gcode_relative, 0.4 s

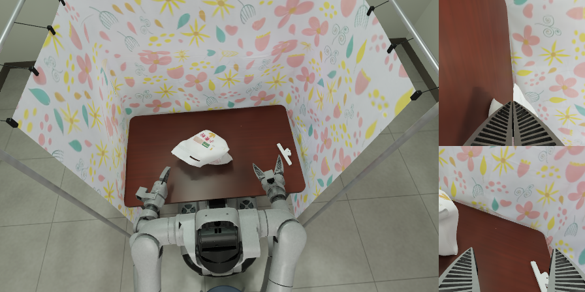R 365 -262 205, 93 0 -36, 12 -94 32, 119. L 397 238 135, 93 -24 -28, 27 -7 96, 0. Camera -199 -3 1386, 49 -2 -87, -8 -100 -2

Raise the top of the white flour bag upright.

T2 G91 G1 X10.0 Y-4.5 Z-17.6 A-0.8 B-1.8 C-3.9 S0.0
